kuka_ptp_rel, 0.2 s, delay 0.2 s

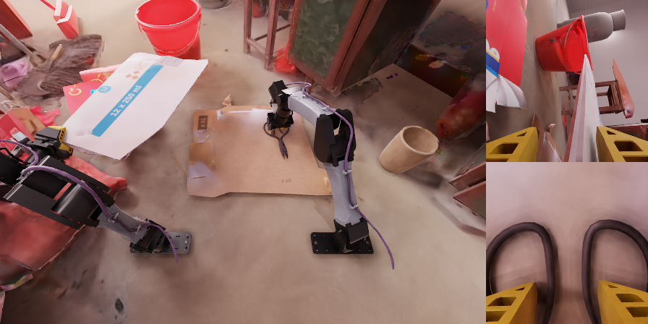R joints 21 140 120 -56 3 12, 498 -124 27, 24 5 -97, 16 -99 -1, 39. L joints 69 94 57 18 76 -60, 289 600 246, 99 -14 -8, 5 -21 98, 37. Camera -125 19 770, 51 1 -86, 1 -100 -1

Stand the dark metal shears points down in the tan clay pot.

R: PTP_REL {A1 0.02, A2 1.46, A3 3.39, A4 -1.97, A5 0.01, A6 0.03}
R: GRIP(37.1)
L: GRIP(0.0)
